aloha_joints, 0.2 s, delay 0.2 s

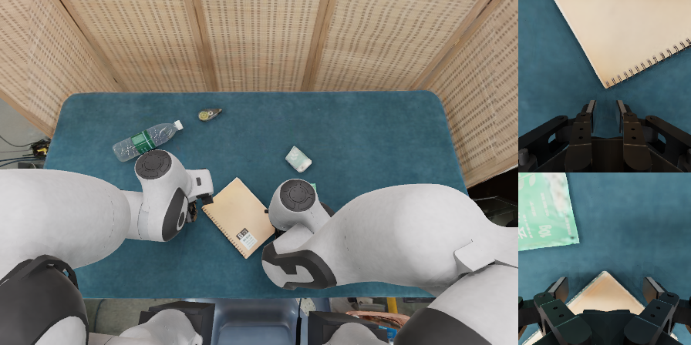R joints 14 11 16 -159 -10 172 83, 324 -33 23, 3 5 -100, -100 -3 -3, 85. L joints -3 2 0 -164 -1 167 25, 355 229 47, 1 -1 -100, -95 -31 -1, 24. Camera 150 15 867, 37 2 -93, 7 -100 0
[-0.052, 0.035, -0.008, -2.865, -0.026, 2.910, 0.436, 0.28, 0.244, 0.195, 0.284, -2.771, -0.183, 3.005, 1.454, 1.00]

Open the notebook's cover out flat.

[-0.061, 0.109, 0.003, -2.851, 0.004, 2.958, 0.387, 0.28, 0.280, 0.234, 0.237, -2.761, -0.214, 3.031, 1.467, 0.99]
